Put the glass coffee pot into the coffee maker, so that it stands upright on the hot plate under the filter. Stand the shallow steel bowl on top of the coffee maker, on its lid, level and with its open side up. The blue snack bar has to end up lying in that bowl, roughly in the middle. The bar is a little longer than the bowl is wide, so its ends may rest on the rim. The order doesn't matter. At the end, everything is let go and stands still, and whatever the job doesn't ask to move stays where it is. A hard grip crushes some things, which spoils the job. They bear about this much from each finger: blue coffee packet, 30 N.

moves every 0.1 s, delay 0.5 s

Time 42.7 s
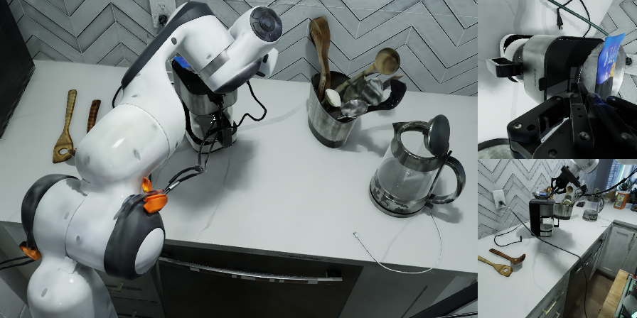C553 R487701471468578553460438567006e449651331

R504506501
R504509500
R504510501
R503510502
R502507503
R502505503
R502504503
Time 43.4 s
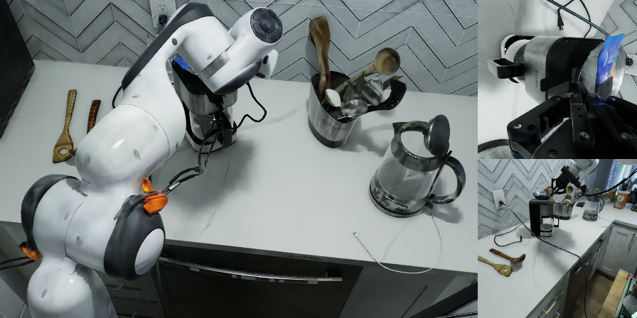C553 R487702470468578553461438568006e449651331

R502504503
R502503503
R502502503
R501502503
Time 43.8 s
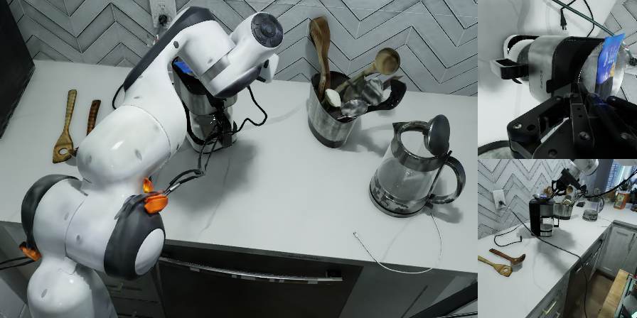C553 R487704470468579553461438568006e449651331

R501502503502500499521
R501502503502500500521
R501502502501500500519
R501501500500500500509
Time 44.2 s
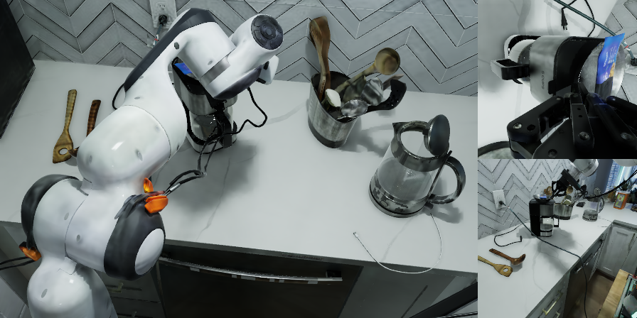C553 R487705470468579553461438568006e449651331

hold
hold
hold
hold
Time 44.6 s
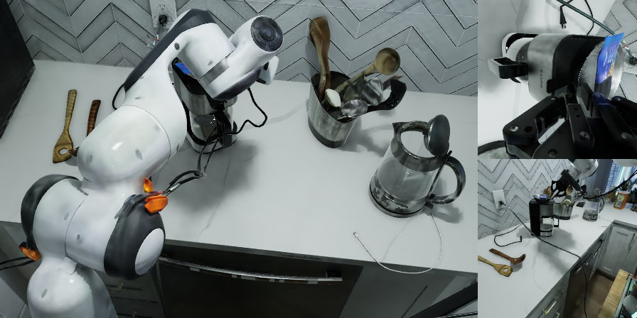C553 R487705471468578554460437567025e449651331

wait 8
R502497498
R503493495
R508481487
R512470479
R514461472
R514457467
R511464471
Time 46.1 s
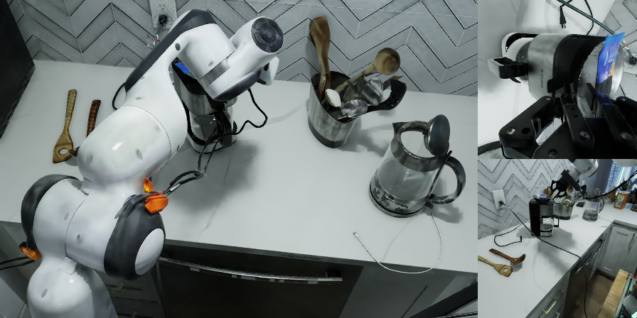C553 R488705471468578554461437567026e449651330

R507474477
R503487485497500501500
R500496492496500501500
R499501495496500501500
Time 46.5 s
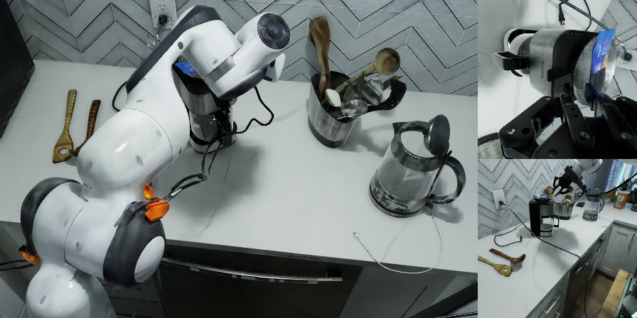C553 R492697466469577556460436566026e450650327

R499502496496501500500
R500501497496501500500
R500501497496501500500
R499500498
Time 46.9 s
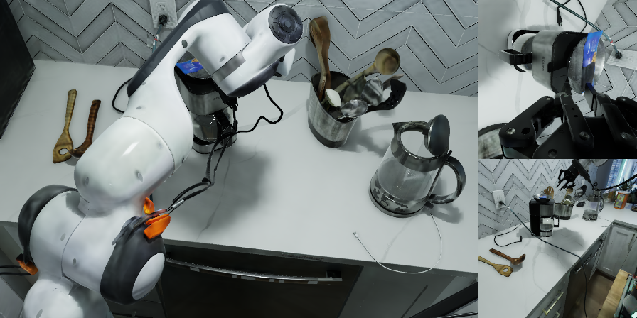C553 R494690461468576556460435565026e451649323

hold
hold
hold
R500501502
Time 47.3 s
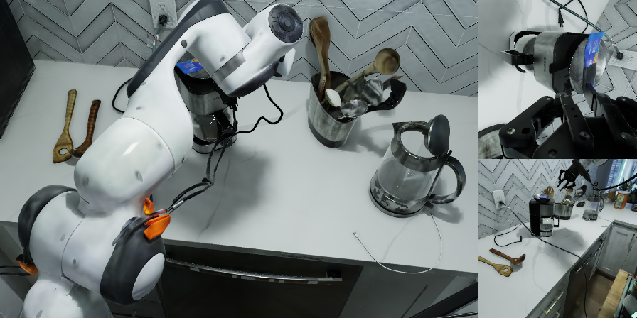C553 R494690460468577555460437566026e451649322

hold
hold
hold
hold
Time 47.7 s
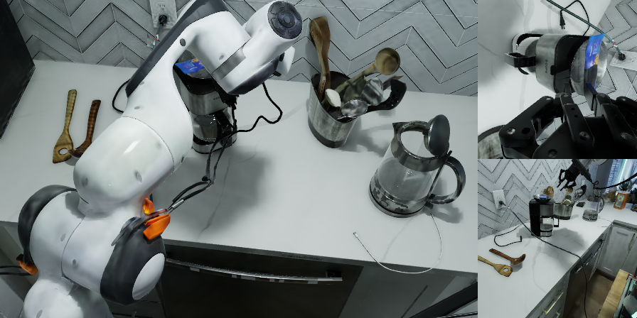C553 R494690459468578554460438567026e451649323

hold
hold
R500500499501500500540
R500500499501500500540
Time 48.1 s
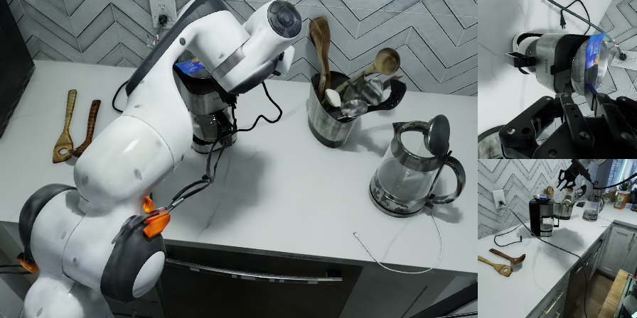C553 R494690460468578553460438567026e451649323

R500500499501500500540
R500500500501500500540
R500500500501500500540
R500500500501500500532
R500500500501500500523
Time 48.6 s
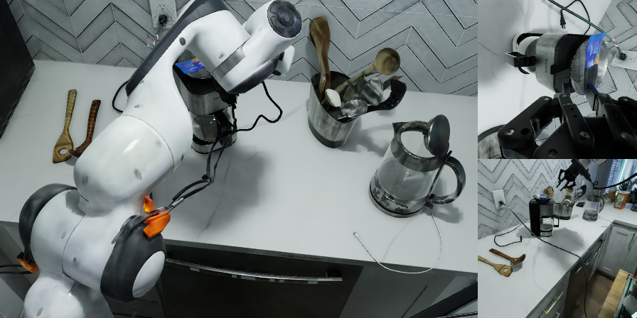C553 R494690460468578554460438567038e451649323

R500500500501500500514
R500500500501500500505
hold
hold
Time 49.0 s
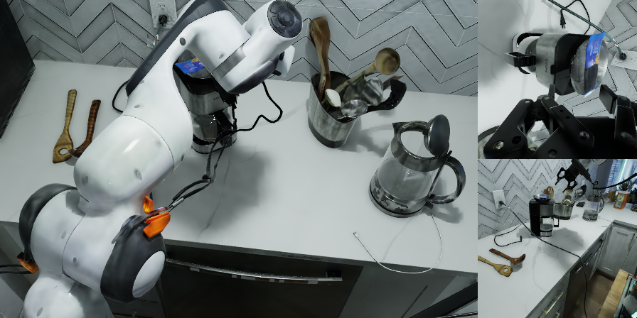C553 R494690460468578554460438567074e451649323

hold
hold
R498499499
R498499499
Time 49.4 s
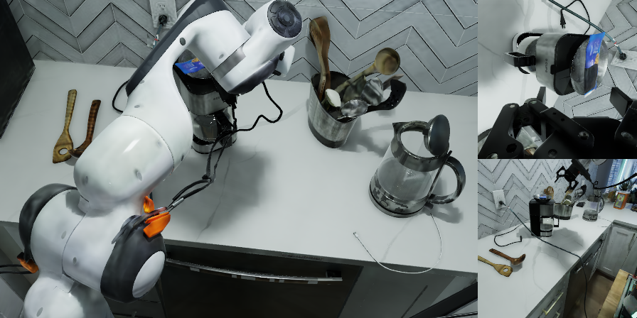C553 R494690460469578554460438567088e451649323

R498499500
hold
hold
hold
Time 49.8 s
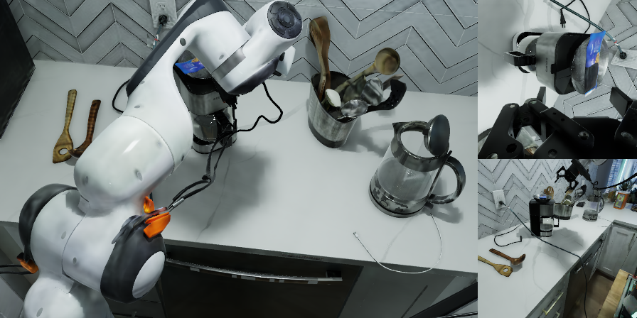C553 R494690460469578554460438567088e451649323

hold
hold
hold
hold
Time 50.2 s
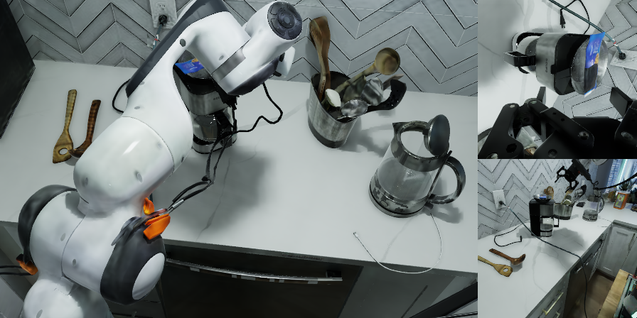C553 R494690460469578554460437567088e451649323

hold
hold
hold
hold
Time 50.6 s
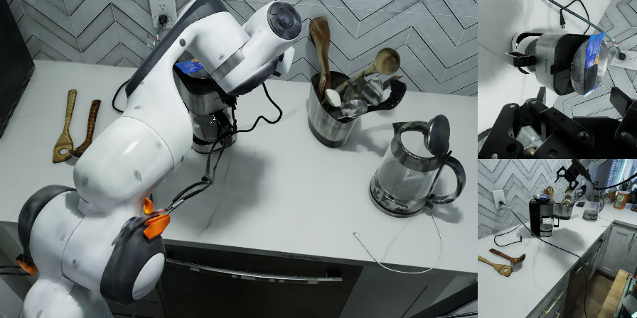C553 R494690460469578554460437567088e451649323

hold
hold
hold
hold
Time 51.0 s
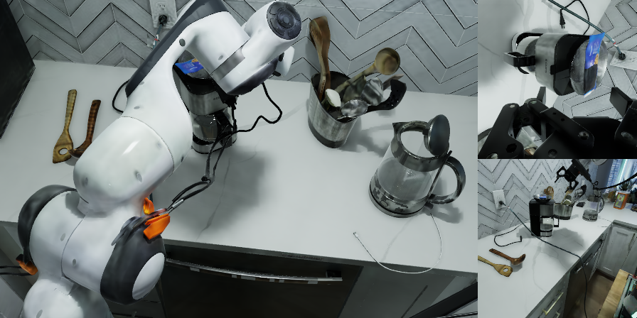C553 R494690460469578554460437567088e451649323

hold
